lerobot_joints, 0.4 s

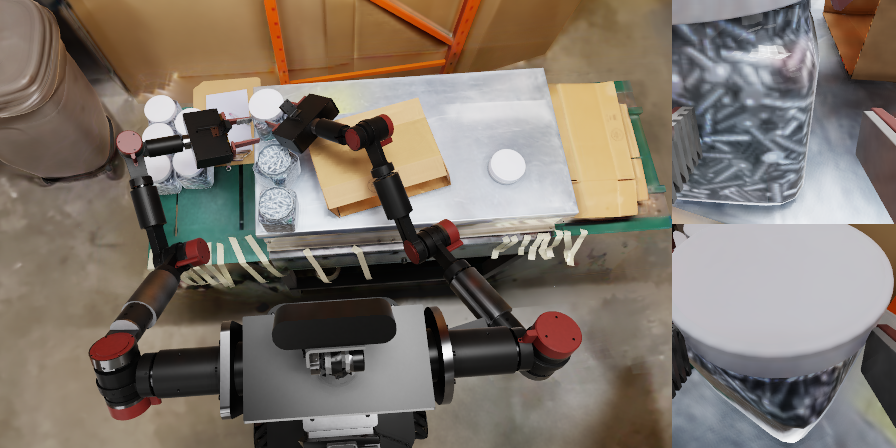R joints 159 -117 -90 -44 13 63 -26, 611 104 278, 57 60 -56, 73 -68 1, 64. L joints -133 -95 74 -66 -60 91 73, 597 185 233, 27 -93 -25, -96 -28 0, 57. Camera -6 -3 1303, 29 -2 -96, -7 -100 0
{"right_j1.pos": 159.1, "right_j2.pos": -116.8, "right_j3.pos": -90.0, "right_j4.pos": -43.5, "right_j5.pos": 13.0, "right_j6.pos": 63.3, "right_j7.pos": -26.4, "right_grip.pos": 91, "left_j1.pos": -132.6, "left_j2.pos": -95.3, "left_j3.pos": 74.0, "left_j4.pos": -66.2, "left_j5.pos": -59.9, "left_j6.pos": 90.9, "left_j7.pos": 73.1, "left_grip.pos": 82}

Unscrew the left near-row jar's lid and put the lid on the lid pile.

{"right_j1.pos": 160.6, "right_j2.pos": -115.0, "right_j3.pos": -88.0, "right_j4.pos": -40.5, "right_j5.pos": 18.6, "right_j6.pos": 63.9, "right_j7.pos": -33.4, "right_grip.pos": 72, "left_j1.pos": -132.6, "left_j2.pos": -95.3, "left_j3.pos": 74.0, "left_j4.pos": -66.2, "left_j5.pos": -59.9, "left_j6.pos": 90.9, "left_j7.pos": 73.1, "left_grip.pos": 79}
